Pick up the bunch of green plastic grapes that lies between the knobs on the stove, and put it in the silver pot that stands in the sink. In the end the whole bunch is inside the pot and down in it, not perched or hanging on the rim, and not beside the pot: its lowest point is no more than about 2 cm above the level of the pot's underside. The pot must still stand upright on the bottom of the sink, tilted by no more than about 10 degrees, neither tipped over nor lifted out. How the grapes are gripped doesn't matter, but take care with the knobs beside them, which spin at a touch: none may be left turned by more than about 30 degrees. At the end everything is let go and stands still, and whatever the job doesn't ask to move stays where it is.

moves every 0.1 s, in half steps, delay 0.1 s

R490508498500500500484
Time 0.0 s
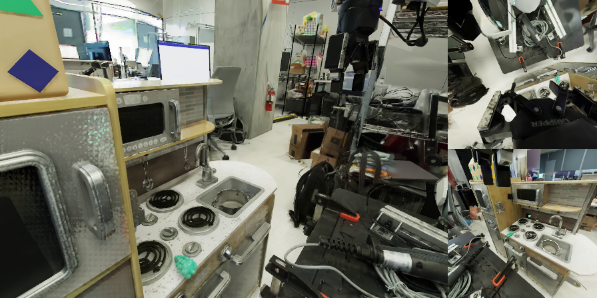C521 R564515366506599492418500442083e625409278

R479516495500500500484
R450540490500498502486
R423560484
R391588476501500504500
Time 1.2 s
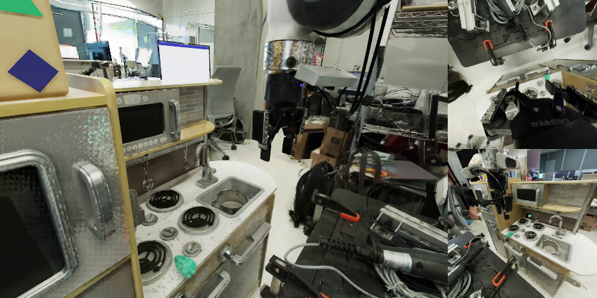C521 R527550356501600494422497438067e597411301

R364640482497500509500
R366644484497500507500
R368648486499500506500
R375646487499500506500
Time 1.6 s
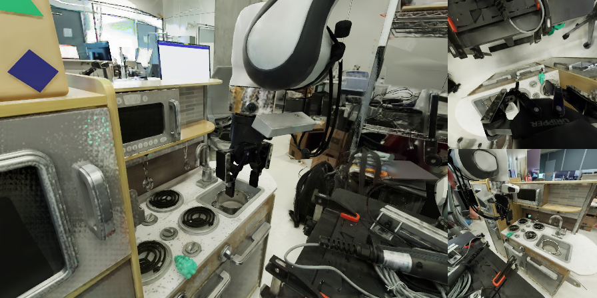C521 R507572351498600493424494436067e576422313

R383642488499502506500
R399624491
R413606497501502506500
R433576500
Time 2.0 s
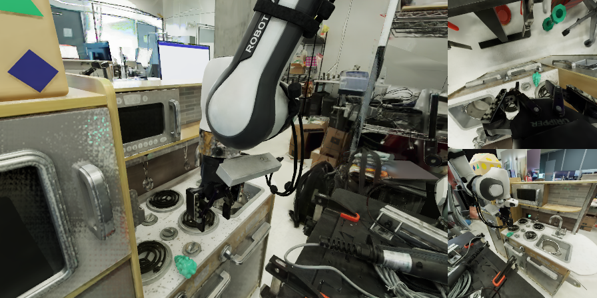C521 R495589348496600493425493435067e563434319

R448552504
R464528505
R475512506
R483502505
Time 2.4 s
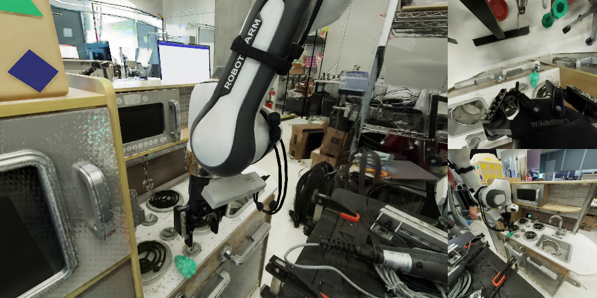C521 R489597348495600493425492434067e556442321

R486498504
R490498502
R494500501
hold
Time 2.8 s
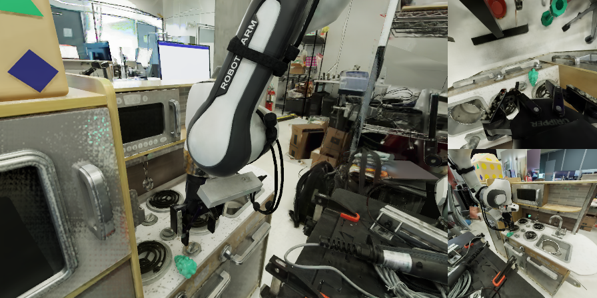C521 R488597348494600493424491435067e556443321

hold
hold
hold
hold
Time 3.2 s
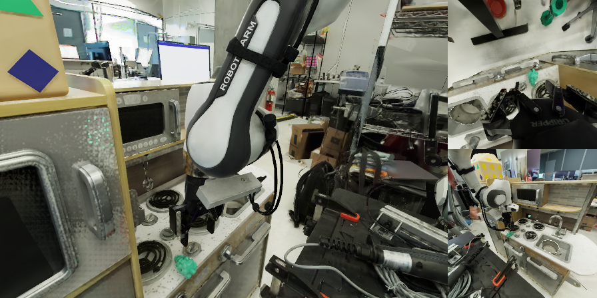C521 R487597348494600493424491436067e555443321

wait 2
R495508497
R489518494
R478542487500498500500
R469564481500496500500
R471580482
R474588488500496500500
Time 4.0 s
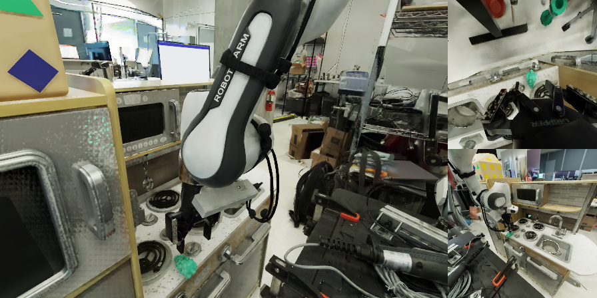C521 R485602346494600493425491435067e553447322

R481582495
R486572500
R488558504
R490546503
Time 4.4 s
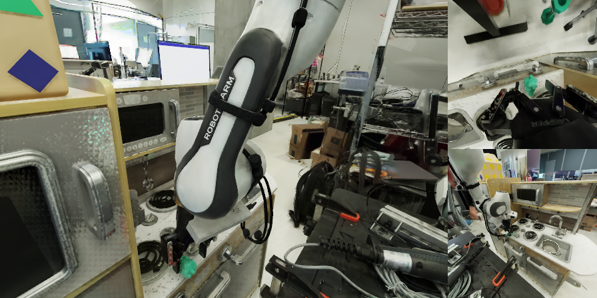C521 R483614344494600493425491434067e548456323

R492532503
R492520503
R494510503
R496504503
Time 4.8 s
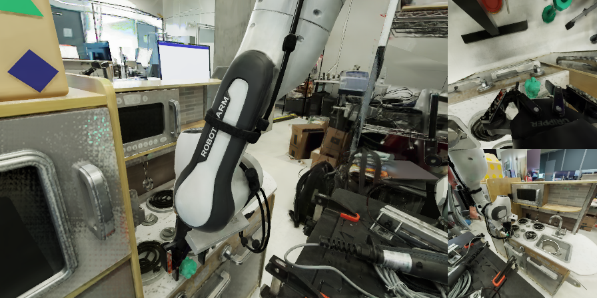C521 R482619344494600493425491434067e546461323

R498502502502498500460
R498500502502498500460
R500500500500498500460
R500500500500498500460
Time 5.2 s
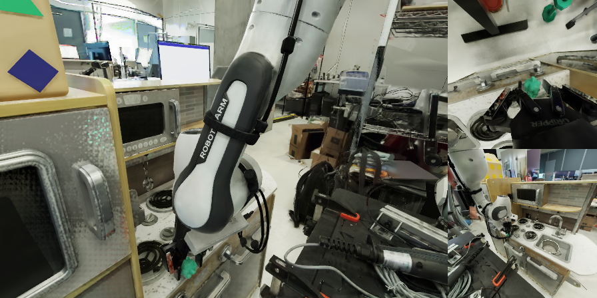C521 R482619345494600493425491434050e546462323

R500500500500498500460
R502502500500498500460
R502502500500498500460
R502502500500498500460
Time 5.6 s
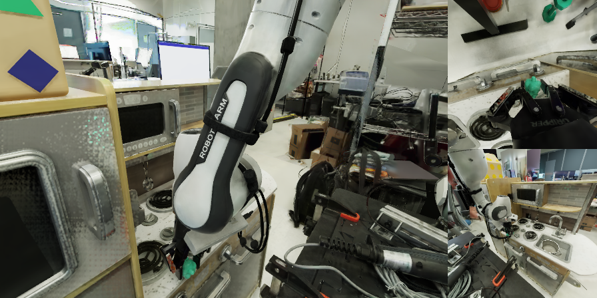C521 R482619345494600493425491434042e546462323

hold
hold
hold
hold
hold
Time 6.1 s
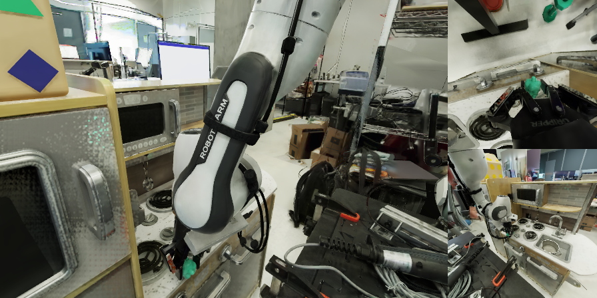C521 R482619344494600493426491433042e546461323

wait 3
R502498500
R502494500
R502482502
R502472502
R503452504
R505434503
R512404524
R525384543
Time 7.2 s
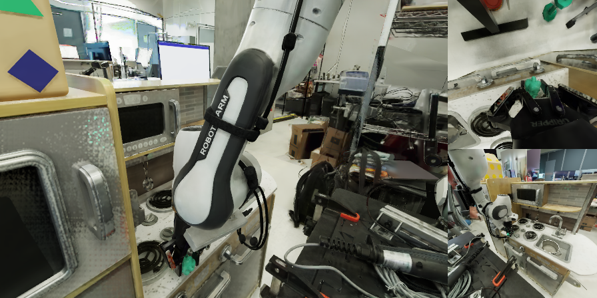C521 R481616347493600494426491433042e548459324

R545380580
R563384610497500494490
R575404632497500492490
R578424640497500492490
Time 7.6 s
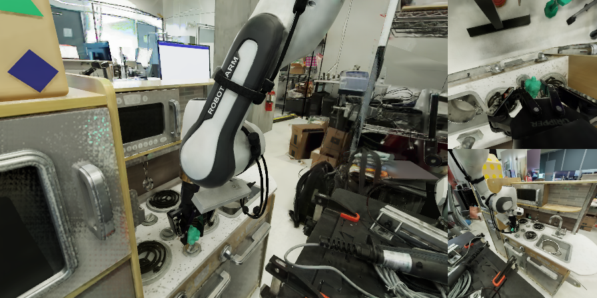C521 R485602363492600496426491434042e554452328

R574446642497498492490
R567462644499498492490
R561476644499498492490
R555488647501498492490
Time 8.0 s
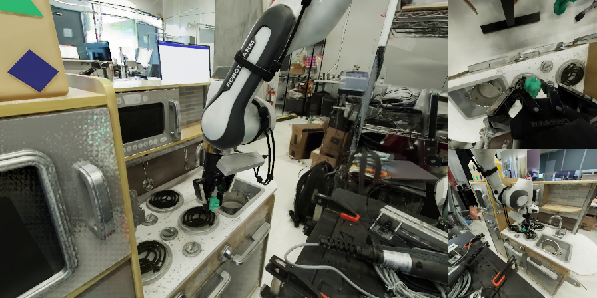C521 R496598384494600497425493434042e562449336

R553506648501498492490
R551520650501498492490
R548532642501498494490
R545540635499498494490
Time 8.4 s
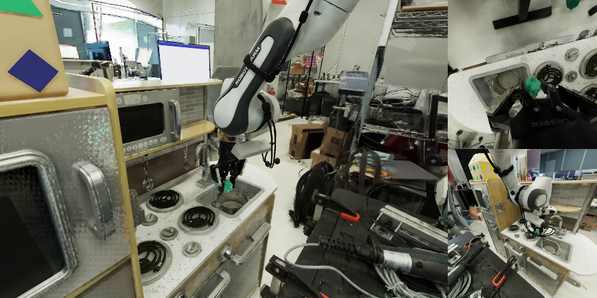C521 R507598407497600499425497434042e566454343

R535542610499498494490
R528542591
R513532561
R504524540499500496490
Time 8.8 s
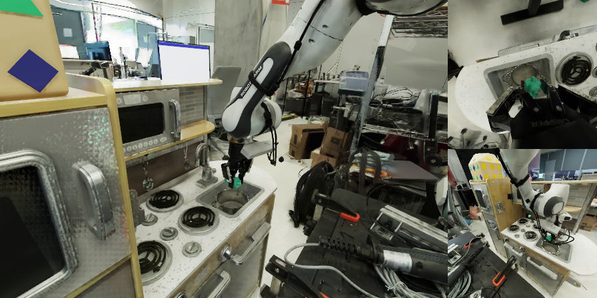C521 R515605424499600500425499433042e568464350

R495508521
R491496507
R488488504
R490484502
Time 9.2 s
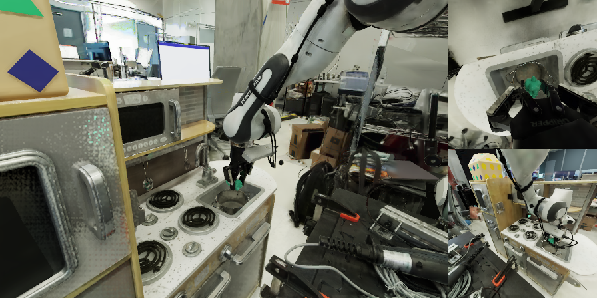C521 R516609428499600501425500433042e569470352

R492484499
R491486497
R493488497
R495490497
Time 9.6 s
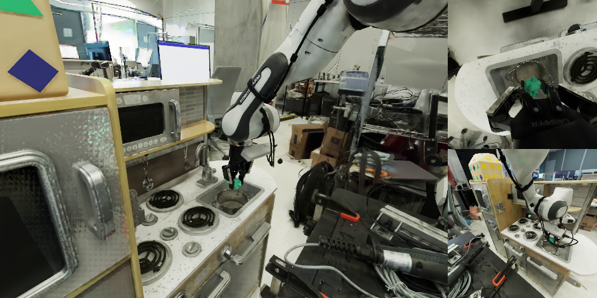C521 R515608428499600501426500433042e568470352

R500494498
R502496498
R504498497
hold
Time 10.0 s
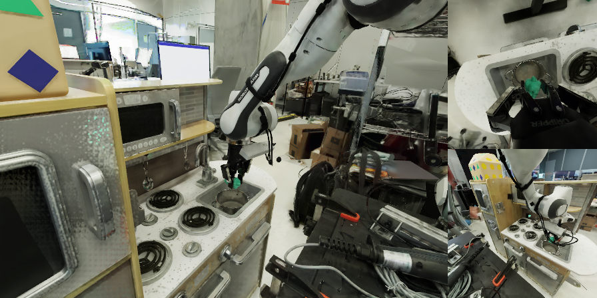C521 R515608428500600500426500433042e568470352

hold
hold
R499498496
R499498496
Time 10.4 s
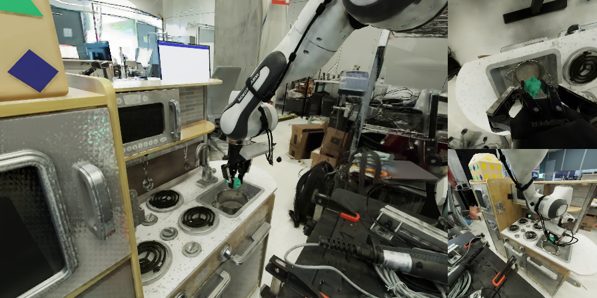C521 R515608428500600500425501433042e568470352

R499498496
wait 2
R501510496
R501522494
R501550494
R499576494
R498596498
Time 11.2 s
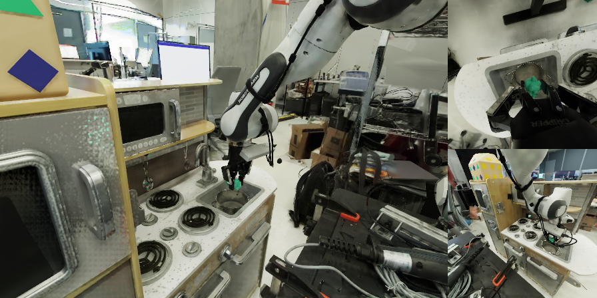C521 R516610427501600499425500433042e568471352

R491604507
R485598519505500505490
R481588523505500505490
R480574525507500507490
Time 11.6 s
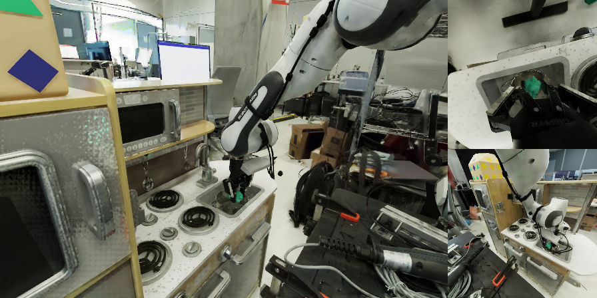C521 R518623424503600497425500433042e567479353

R480562525507500507490
R482548525507500507490
R483538523507500505490
R483528523505500505490
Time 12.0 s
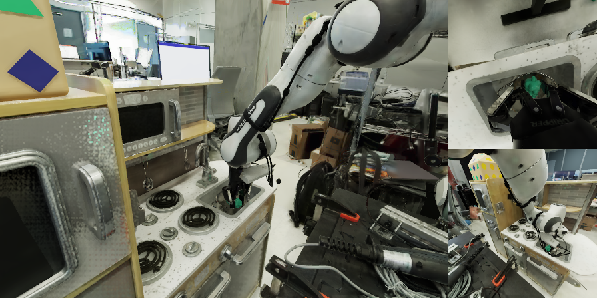C521 R517628424503600497426500433042e566485353

R485522521505500505490
R487520518505500505490
R488518516505500505490
R490518514505500505490
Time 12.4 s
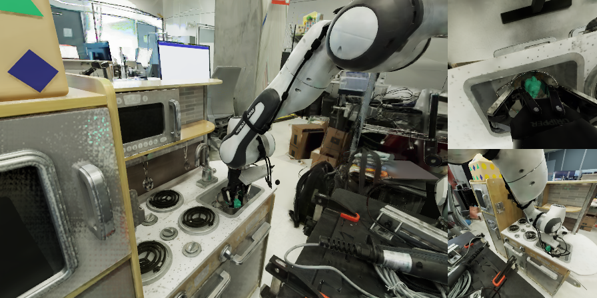C521 R516629425502600498426500433042e566487353

R490518514505500505490
R490516514505500505490
R493512509
R495508507
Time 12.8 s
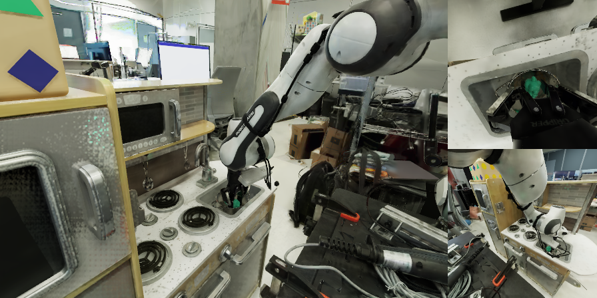C521 R516631426501600500426501433042e566489354

R499502504
hold
R500496500
R500496498
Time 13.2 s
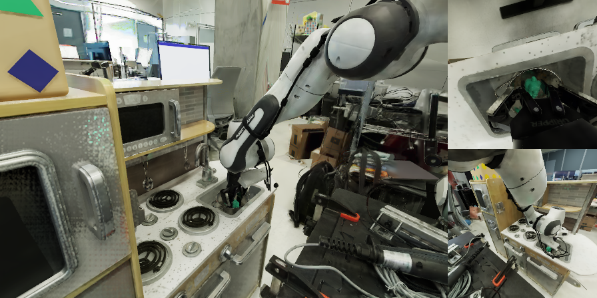C521 R515632427500600501425501433042e566491354

R499496496
R499498494
R499498494
R499498494
R501498496
R501498496
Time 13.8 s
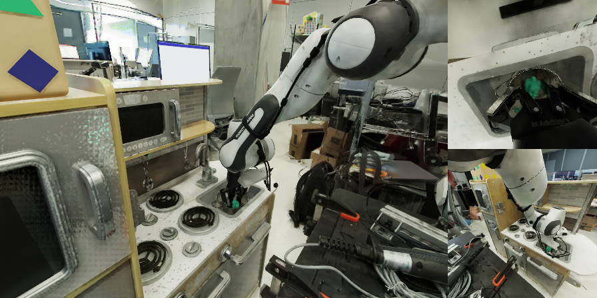C521 R515632427500600501425500433042e566491354

R502498498
R502496498498500498516
R502496498498500498516
R502496498498500498516
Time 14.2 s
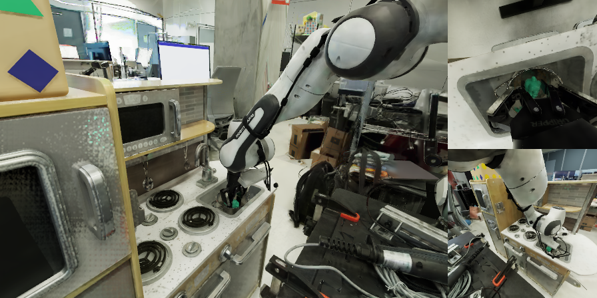C521 R515632427500600500426500433047e567491354

R502496498498500498511
R502492498
R502486498
R502474498
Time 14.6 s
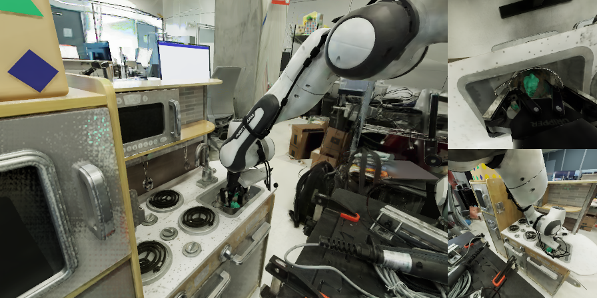C521 R515632427500600500426500433058e567490354

R503464495
R505438493
R506416489
R514382484498500498525
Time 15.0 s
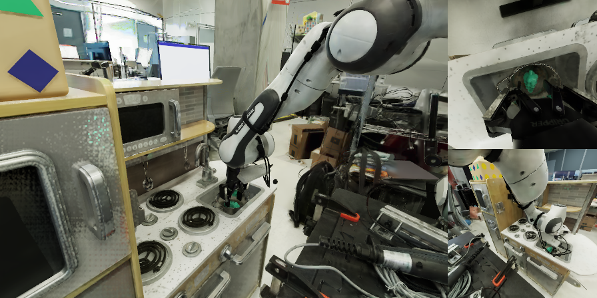C521 R514627429499600501425500433058e567486354

R521356477495500497525
R536342460495500497522
R553338447495500497514
R565358435495500497505
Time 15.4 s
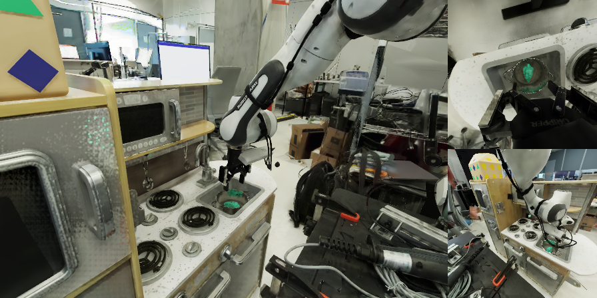C521 R514609429498600502426500433080e568471352

R570378431495500497500
R563414436
R551440448
R533466463
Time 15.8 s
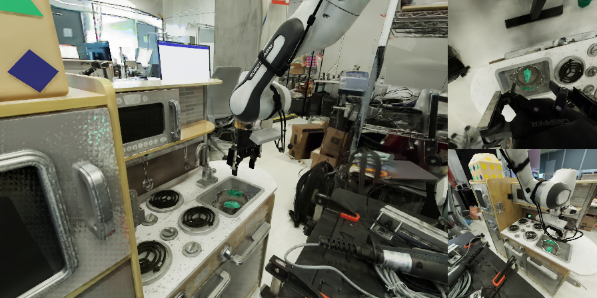C521 R522591422500600500426500433083e573452347

R519484479
R509494491
R504496497
hold
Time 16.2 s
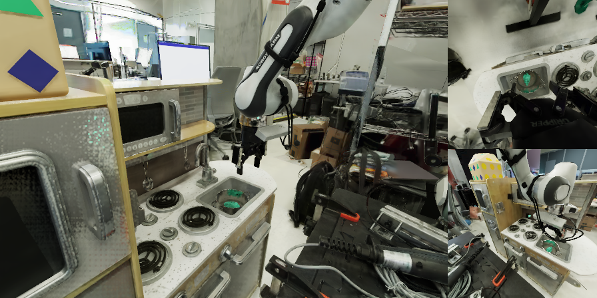C521 R525590419501600499426500433083e574448345

R500496502
R501496504
R500496502
hold
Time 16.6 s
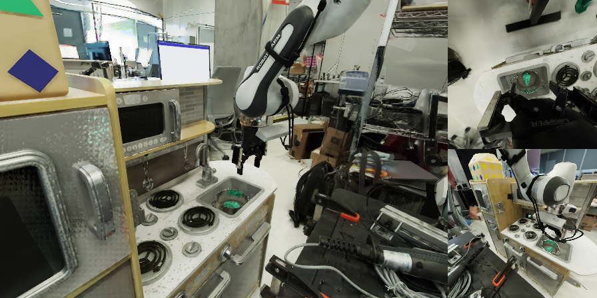C521 R525589419500600500426500433083e574448345

hold
hold
hold
hold
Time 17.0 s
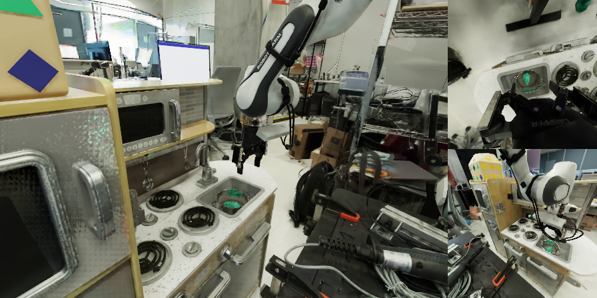C521 R525589419500600500426500433083e575447345

hold
hold
hold
hold
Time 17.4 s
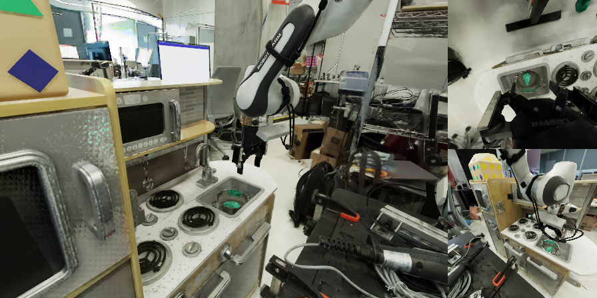C521 R525589419500600500426500433083e575447345

hold
hold
hold
hold
